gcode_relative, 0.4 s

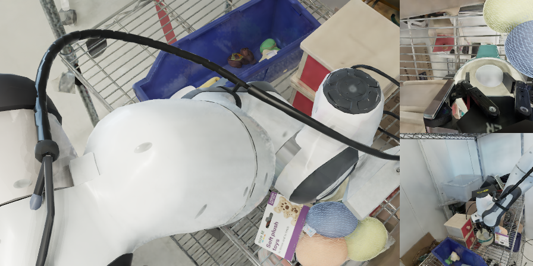R 716 -134 37, 15 -6 -99, -99 -7 -14, 66. Camera 328 -250 885, 27 36 -89, 79 -61 0

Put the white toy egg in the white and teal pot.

G91 G1 X0.0 Y0.1 Z36.2 A0.0 B0.0 C0.0 S66.1
